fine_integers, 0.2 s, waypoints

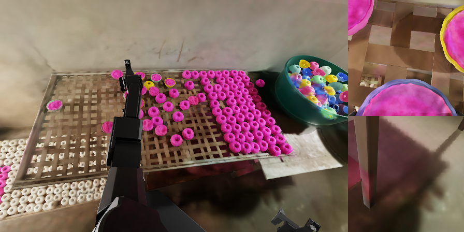R 515 -286 -17, 85 -12 -51, -4 -98 18, 99. L 564 680 36, 37 53 -76, 82 -57 -1, 63. Base. Camera 196 217 681, 48 22 -85, 59 -79 13
51473,-28627,-1713,25878,812,14500,9939,56406,67954,3566,-23773,-12365,-8661,6253,0,0,0

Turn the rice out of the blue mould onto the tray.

51381,-28641,-1628,25856,785,14558,9938,53416,71962,7566,-24785,-6866,-7086,5826,12,-14,-26
